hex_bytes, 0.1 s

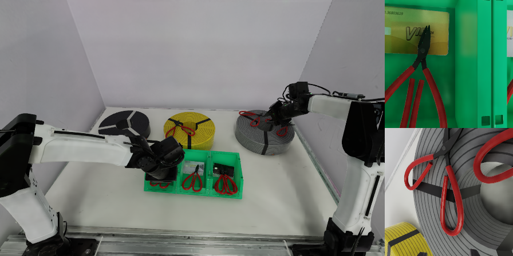R 353 525 688, -36 73 58, 57 67 -48, 30. L -84 581 403, 16 90 40, 99 -13 -9, 17. Camera 662, 1 65 76, 100 -1 0

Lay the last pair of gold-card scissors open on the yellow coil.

7FB8007F5800800800AC77FB8028087FE7F780BD57
